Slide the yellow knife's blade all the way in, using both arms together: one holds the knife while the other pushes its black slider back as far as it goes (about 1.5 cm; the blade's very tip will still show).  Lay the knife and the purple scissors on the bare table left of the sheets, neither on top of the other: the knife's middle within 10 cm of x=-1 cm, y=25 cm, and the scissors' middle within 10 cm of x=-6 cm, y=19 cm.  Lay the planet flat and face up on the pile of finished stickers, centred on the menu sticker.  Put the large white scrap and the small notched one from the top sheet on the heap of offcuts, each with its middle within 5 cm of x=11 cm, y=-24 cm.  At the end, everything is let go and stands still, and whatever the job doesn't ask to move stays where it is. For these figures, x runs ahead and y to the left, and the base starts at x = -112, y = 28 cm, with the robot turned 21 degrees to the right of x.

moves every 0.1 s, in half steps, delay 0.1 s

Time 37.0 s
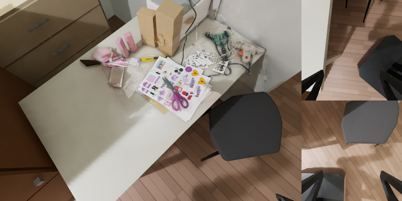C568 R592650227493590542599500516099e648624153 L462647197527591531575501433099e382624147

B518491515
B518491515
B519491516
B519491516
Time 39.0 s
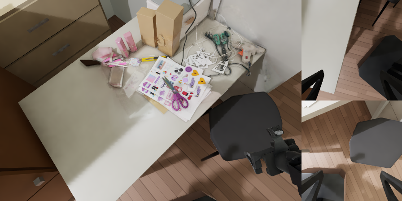C568 R575650260487590541595500531099e641624196 L450647212522591535584501445099e379624150

B519491515
B519491515
B519491515
B519491515
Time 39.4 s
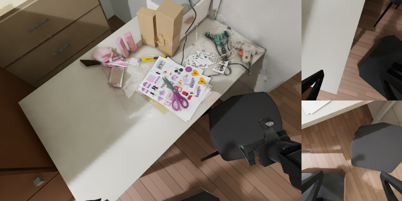C568 R571650267485590540594500534099e639624205 L448647215521591535585501448099e378624151

B519491515
B519491515
B519492515
B519492515
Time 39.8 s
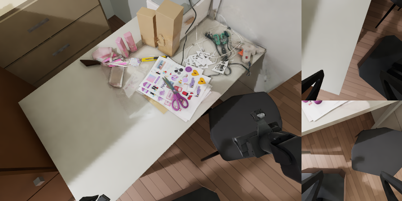C568 R567650273484590540593500536099e636624213 L445647217520591536587501451099e378624152

B519492515
B519493516
B519493515
B519493515
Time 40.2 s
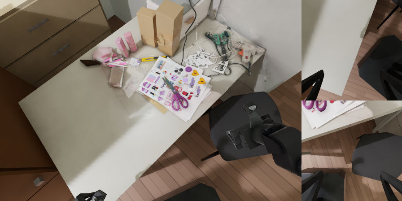C568 R562650280483590539592500539099e634624222 L443647220519591536588501453099e377624152

B519493515
B519493515
B519493515
B519493515
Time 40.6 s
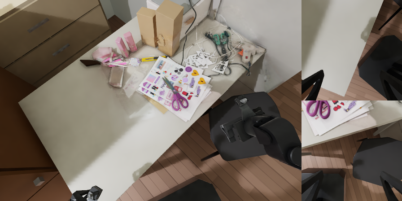C568 R558650286482590539591500542099e631624230 L440647222518591537590501456099e377624153

B519493515
B519493515
B520493516
B520492516
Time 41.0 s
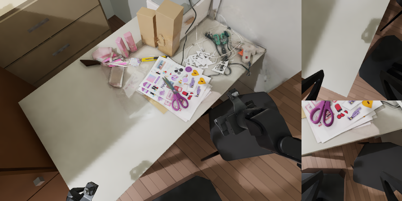C568 R553650291481590538590500545099e628624238 L437647225516591538591501459099e376624153

B520492515
B520492515
B519493515
B519493515
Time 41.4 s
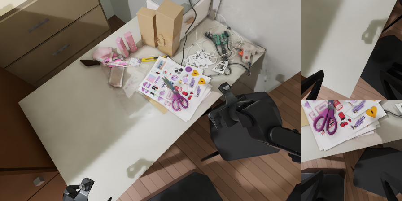C568 R548650297479590538588500547099e624624246 L434647227515591538592501461099e375624154

B519493515
B519493515
B520493515
B520492515
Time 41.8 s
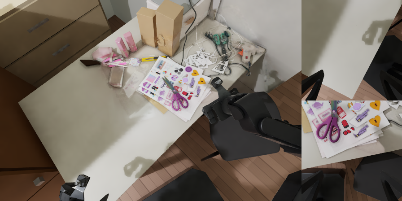C568 R543650303478590537587500550099e621624254 L431647229514591538593501464099e374624154

B520492515
B520492515
B519493515
B519493515
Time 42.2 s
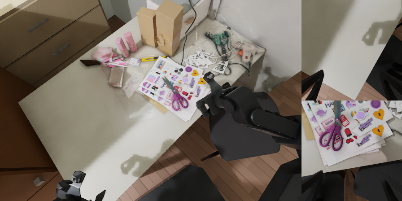C568 R537650308477590536585500553099e617624262 L428647232513591539594501467099e373624155

B519493515
B519493515
B519492515
B520492516
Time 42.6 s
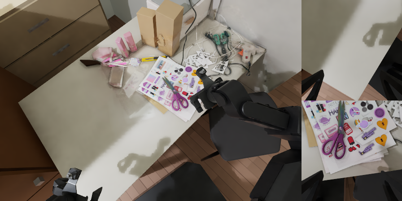C568 R532650314476590536583500555099e612624270 L425647233512591539595501470099e373624155

B520492515
B520493515
B520493515
B519493515
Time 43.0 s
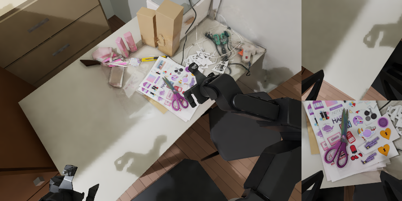C568 R526650319475590535582500558099e608624277 L421647235511591540596501473099e372624155

B519492515
B519492515
B519492516
B515494511
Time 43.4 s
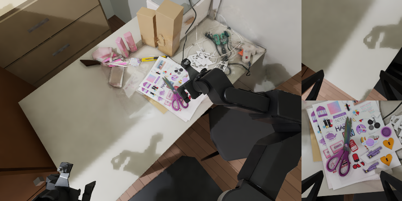C568 R520650324474590534580500560099e604624284 L418647237509591540597501476099e371624156

B511496507
B506498503
hold
hold
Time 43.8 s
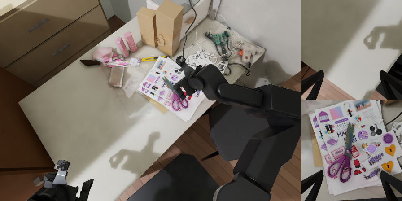C568 R518650326474590534579500561099e601624288 L417647238509591540597501477099e370624156

hold
B506498500
B511497501
B515495501
B518494501
B519493501
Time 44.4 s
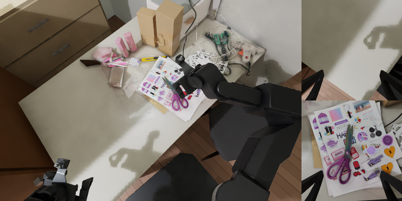C568 R517650328474590534579500561099e601624291 L416647241509591540597501477099e370624158

B519493501
B519493501
B519493501
B519493501
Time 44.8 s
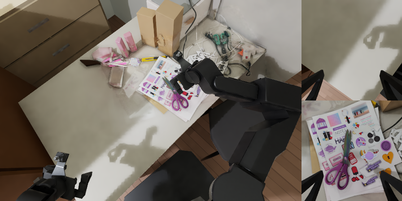C568 R515650333474590534579500561099e599624295 L414647245509591540597501477099e368624163

B519493501
B519493501
B518493502
B518493502
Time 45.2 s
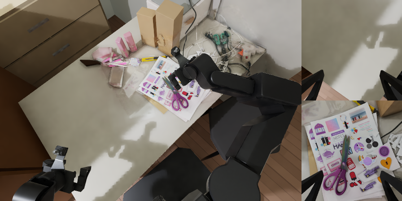C568 R513650338473590534579500561099e597624300 L413647249509591540597501477099e367624167

B514495501
B510497500
B506498500
hold
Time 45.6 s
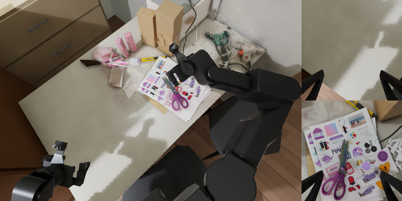C568 R512650341473590534579500561099e596624303 L412647252509591540597501478099e366624170

hold
hold
R484504518501486496460
R469510537500472493460
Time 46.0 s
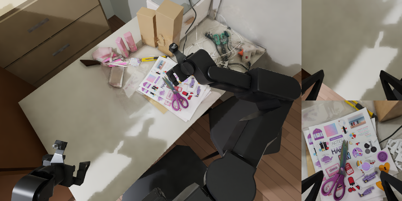C568 R512650341473590533575498566084e595625305 L412647253509591540597501478099e366624170

R461514551498472493460
R460514553498474493475
R460516553498474493490e461484528
R462516554498472493500e459478527
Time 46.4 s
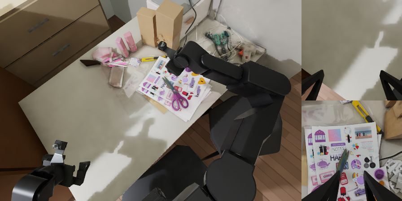C568 R503653350471592526557495582039e589625309 L412647253509591540597501478099e366624170

R467510557500474493500
R462514557499474494500
R459524554498472493500
R457524560499474494500e436482532
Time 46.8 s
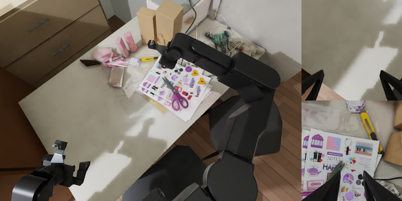C568 R496655359470593520534491593039e579623315 L412647253509591540597501478099e366624170

R457524563500474493500e429474531
R462522564500476490500
R476518545498490496500
R475520546498490496500
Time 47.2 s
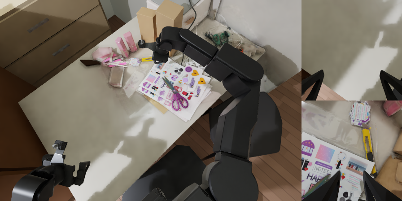C568 R487659369471595514517491598039e566620320 L412647252509591540597501478099e366624170

R469524547500476493500e425478519
R472520544499488494500e431472515
R479512537502490494500
R480514533501484496500
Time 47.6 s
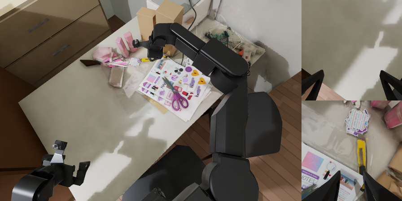C568 R482663375471595510499489599039e554618323 L412647252509591540597501478099e366624170

R481522535499490494500
R482516524500496497500
R494516515e472488501
R500520510e483488499
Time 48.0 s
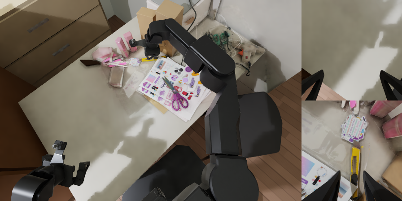C568 R478667380472596508494489599039e546617325 L412647252509591540597501478099e366624170

R500516507
R489510504
R488512503
R490516503
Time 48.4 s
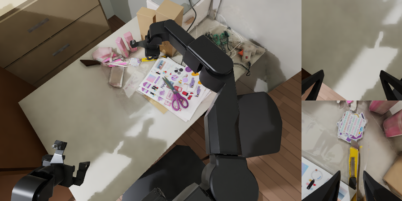C568 R478668381472596509494489599039e544616325 L412647252509591540597501478099e366624170

R492518504
R494516501
R497514498
R498510499
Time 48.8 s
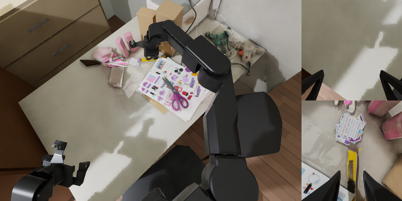C568 R477669381472596509494489599039e542617325 L412647252509591540597501478099e366624170

R498508499
R498508499
R498508499
R497506498
R498504499
hold
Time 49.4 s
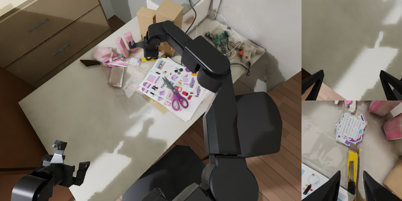C568 R477670381473596509494489599039e542617325 L412647252509591540597501478099e366624170

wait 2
R492516504501506498500
R481532508501514498500
R483534499498506499500
R488524496
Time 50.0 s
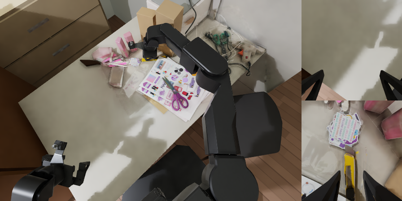C568 R474675382474596511499489599039e540618325 L412647252509591540597501478099e366624170

R496510502
R499508504
R499508502
R499506502
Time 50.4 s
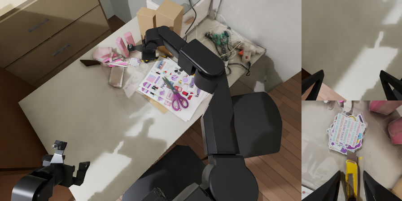C568 R474677382474596511499489599039e538620325 L412647252509591540597501478099e366624170

hold
hold
R500502500500502500491
R500502500500500500491
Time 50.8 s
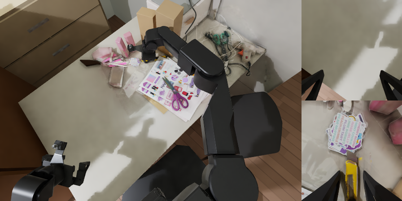C568 R474677383474596511500489599035e538620325 L412647252509591540597501478099e366624170

R500502497500498500487
R500502500500500500492
R500502500500500500489
R500500500500500500493
